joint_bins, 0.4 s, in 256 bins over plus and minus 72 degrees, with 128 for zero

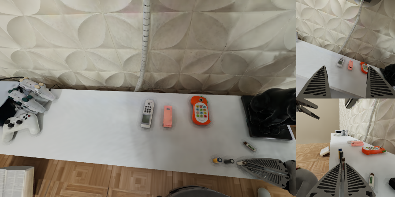R joints -11 -40 -100 -40 77 53 61, 456 -65 24, 20 95 -23, 98 -21 0, 8. L joints 123 -18 -13 -166 -19 29 -12, 342 276 228, 92 2 -39, 14 -94 30, 119. Camera 408 233 565, 47 11 -87, 9 -99 -8

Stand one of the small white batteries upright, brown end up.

127 129 130 130 127 127 129 10 128 128 128 128 128 128 128 253
